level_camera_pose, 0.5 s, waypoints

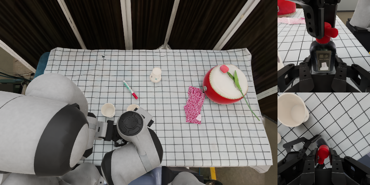R -17 734 68, 0 100 1, 78 1 -63, 24. L -27 816 69, 90 43 -8, -10 0 -100, 46. Camera 853, 1 94 35, 100 -1 0
R496683267500600501578501437024 L493704267590543492490500400046

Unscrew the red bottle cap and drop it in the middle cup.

R496685266501600500592499540000 L493704267590542491490500401006
